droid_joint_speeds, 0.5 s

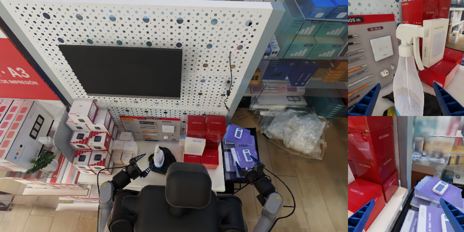R joints 21 -26 -43 -107 75 -61 18, 336 -406 197, 88 38 -28, 39 -92 1, 101. L joints 28 22 14 -120 -64 -55 0, 302 188 203, 71 -70 -7, -70 -71 -1, 79. Camera -82 10 1336, 53 3 -85, 6 -100 0

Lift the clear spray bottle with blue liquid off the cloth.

[0.00, 0.00, 0.00, 0.00, 0.00, 0.00, 0.00, 0.00, -0.14, -0.03, -0.14, 0.08, -0.12, 0.10, -0.01, 0.22]
